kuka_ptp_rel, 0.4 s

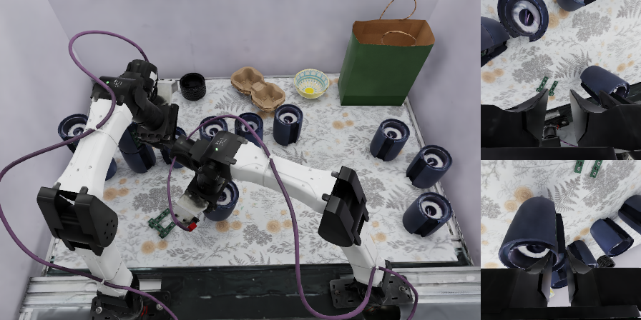R joints 61 119 117 -72 -5 -89, 247 86 165, 8 27 -96, 48 83 27, 18. L joints -15 103 110 -76 9 -2, 348 185 225, 30 -25 -92, -27 -95 16, 34. Camera -178 11 952, 54 -1 -84, -6 -100 -3

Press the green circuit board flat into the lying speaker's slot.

R: PTP_REL {A1 -0.15, A2 -0.16, A3 -1.13, A4 2.48, A5 -0.60, A6 -1.08}
R: GRIP(0.0)
L: PTP_REL {A1 0.00, A2 -0.17, A3 -0.09, A4 0.29, A5 0.21, A6 0.04}
L: GRIP(34.5)
